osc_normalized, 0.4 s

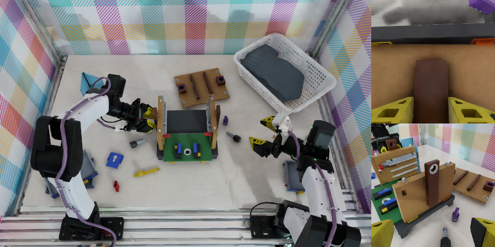R 259 -227 190, 59 78 -21, 80 -60 1, 69. L 343 112 113, 3 -76 -65, 100 1 4, 30. Camera -159 -6 967, 50 1 -87, -1 -100 -1

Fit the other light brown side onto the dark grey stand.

[0.000, 0.000, 0.000, 0.000, 0.000, 0.000, -0.48, 0.003, 0.009, -0.021, 0.010, 0.040, 0.000, 1.00]
